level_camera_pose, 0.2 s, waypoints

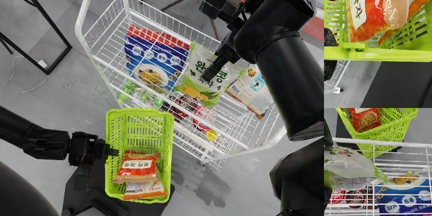R 138 597 290, -33 94 -9, 47 24 85, 58. L -198 883 65, 23 97 2, -96 22 16, 7. Camera 749, 0 96 28, 100 0 0
R534649323467594491547524585058 L451721266523597502404522516007

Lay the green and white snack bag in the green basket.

R534650322467594491547525585049 L451721266523597502404522515000
